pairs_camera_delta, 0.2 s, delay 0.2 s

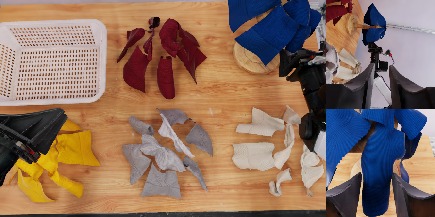R 343 -152 717, -10 -91 39, 99 -8 7, 48. L -194 13 489, 44 -77 45, 9 -47 -88, 23. Camera 823, 0 -28 -96

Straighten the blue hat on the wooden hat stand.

R: position x=+2 y=-7 z=+17 rotation rx=-1.0 ry=-1.1 rz=+0.1 grip=-1 | L: rotation rx=+0.0 ry=-0.1 rz=+0.1 grip=+1
